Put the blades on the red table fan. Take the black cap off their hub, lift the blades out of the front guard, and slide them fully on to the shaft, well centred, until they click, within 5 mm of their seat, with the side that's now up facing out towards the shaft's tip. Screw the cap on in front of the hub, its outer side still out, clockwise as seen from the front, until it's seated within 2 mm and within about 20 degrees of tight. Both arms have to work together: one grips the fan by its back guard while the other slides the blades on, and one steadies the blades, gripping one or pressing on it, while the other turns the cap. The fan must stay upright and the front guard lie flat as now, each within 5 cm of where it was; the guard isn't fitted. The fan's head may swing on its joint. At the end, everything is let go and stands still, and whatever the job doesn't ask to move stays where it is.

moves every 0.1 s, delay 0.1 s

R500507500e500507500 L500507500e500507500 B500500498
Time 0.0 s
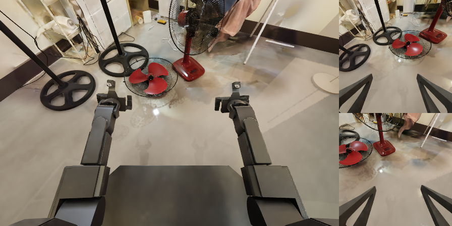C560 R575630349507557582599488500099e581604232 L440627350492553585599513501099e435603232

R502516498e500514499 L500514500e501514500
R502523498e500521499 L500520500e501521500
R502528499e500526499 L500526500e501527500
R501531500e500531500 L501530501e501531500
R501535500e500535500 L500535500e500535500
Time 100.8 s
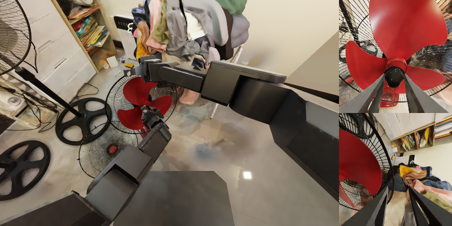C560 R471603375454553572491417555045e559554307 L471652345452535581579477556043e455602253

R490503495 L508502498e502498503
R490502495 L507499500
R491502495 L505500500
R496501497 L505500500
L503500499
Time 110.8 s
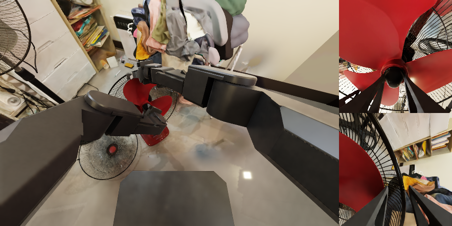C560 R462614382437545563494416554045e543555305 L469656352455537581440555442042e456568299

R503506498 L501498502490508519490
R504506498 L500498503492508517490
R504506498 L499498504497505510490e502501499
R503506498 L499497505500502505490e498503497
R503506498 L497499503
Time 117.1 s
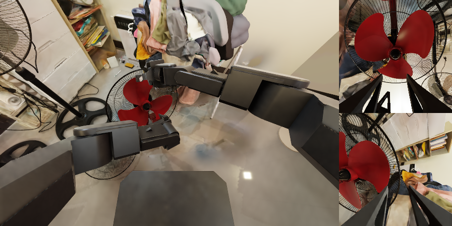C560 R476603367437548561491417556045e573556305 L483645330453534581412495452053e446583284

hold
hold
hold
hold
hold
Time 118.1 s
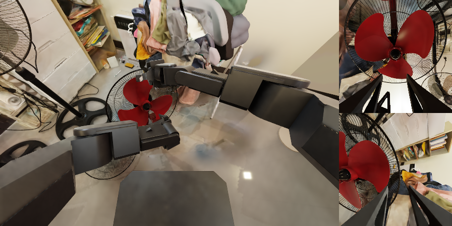C560 R476603367437548561491417556045e573556305 L483645330453534581412495452053e446584284

done
